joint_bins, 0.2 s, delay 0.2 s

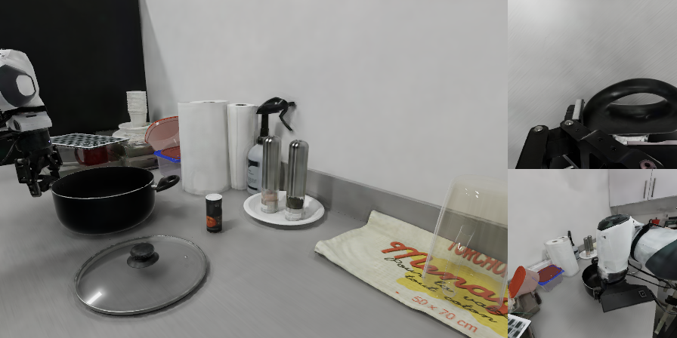R joints 33 29 3 -128 -24 156 101, 433 321 76, 7 -7 -99, 68 73 0, 88. Camera 268 -605 399, 67 68 -31, 71 -70 2

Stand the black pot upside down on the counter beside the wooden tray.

128 128 128 128 128 128 128 255
